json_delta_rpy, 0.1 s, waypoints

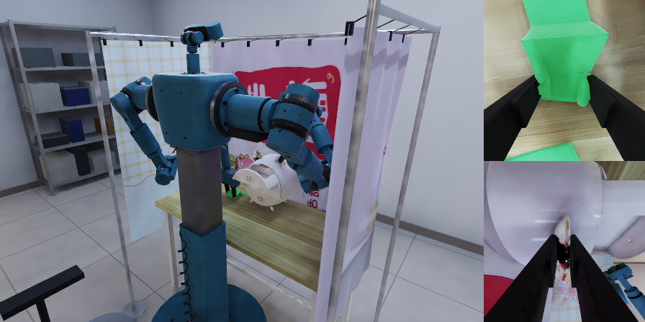R 463 -79 270, 0 53 -85, -100 0 0, 12. L 389 191 31, 17 -2 -99, -18 -98 -1, 49. Camera -692 -782 750, 72 60 -34, 64 -77 0

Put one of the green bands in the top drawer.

{"right": {"position": {"x": 0.1, "y": 0.0, "z": 0.2}, "rotation": {"roll": -0.1, "pitch": 0.0, "yaw": 0.5}, "grip": 0.12}, "left": {"position": {"x": -8.2, "y": -8.4, "z": 40.0}, "rotation": {"roll": -5.0, "pitch": 0.7, "yaw": -6.5}, "grip": 0.61}}
